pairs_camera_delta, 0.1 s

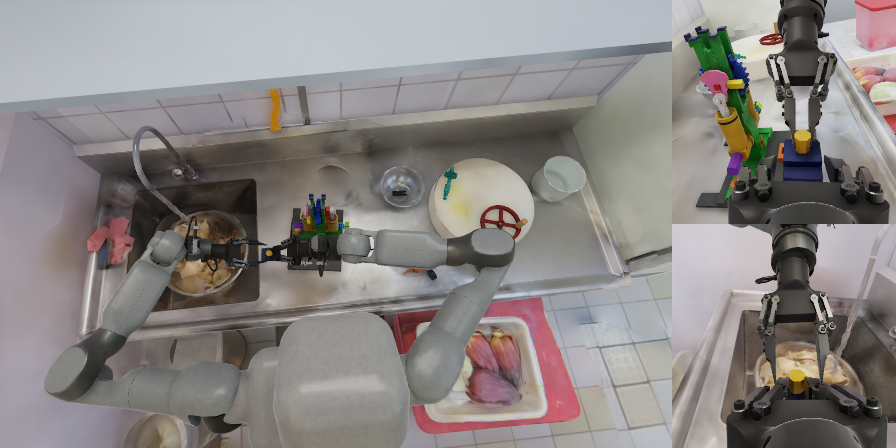R -214 95 1109, -87 13 47, -3 -98 21, 18. L -235 96 1120, 86 8 51, 3 98 -21, 55. Camera 1285, -2 -34 -94

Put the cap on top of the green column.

R: position x=+0 y=+0 z=+0 grip=-18 | L: position x=+7 y=+2 z=+2 rotation rx=-0.2 ry=+0.2 rz=+0.2 grip=+1
